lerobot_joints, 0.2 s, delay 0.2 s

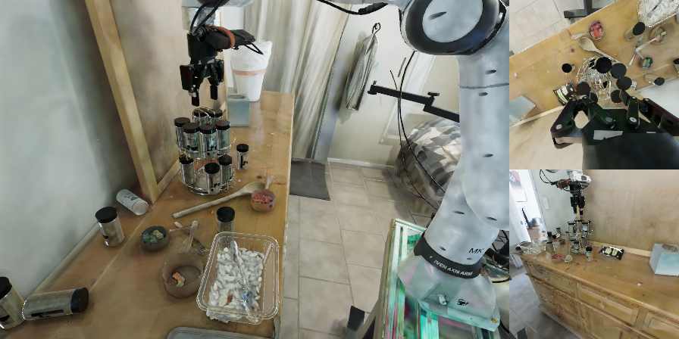R joints -1 24 7 -73 -3 95 10, 674 48 284, -2 0 -100, 6 100 0, 71. Camera 233 606 515, 37 -76 -54, -88 -48 6
{"j1.pos": -1.3, "j2.pos": 23.6, "j3.pos": 7.3, "j4.pos": -72.6, "j5.pos": -3.1, "j6.pos": 95.0, "j7.pos": 9.8, "grip.pos": 81}

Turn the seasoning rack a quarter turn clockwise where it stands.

{"j1.pos": -1.2, "j2.pos": 22.7, "j3.pos": 7.3, "j4.pos": -77.1, "j5.pos": -3.5, "j6.pos": 99.8, "j7.pos": 9.7, "grip.pos": 70}
